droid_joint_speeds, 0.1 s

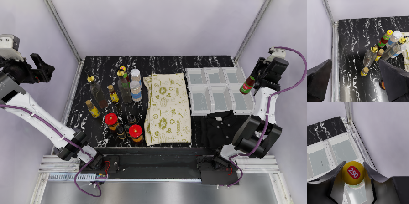R joints -30 83 70 -8 -9 -3, 406 -513 272, 88 -33 -34, -36 -93 0, 32. L joints 55 82 127 -78 57 28, 249 439 475, 95 -9 -30, -9 -100 1, 86. Camera -189 13 951, 51 1 -86, 0 -100 -1

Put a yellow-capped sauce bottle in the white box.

[-0.01, 0.04, -0.34, 0.45, -0.02, -0.01, 1.00, 0.00, 0.00, 0.00, 0.00, 0.00, 0.00, 0.00]
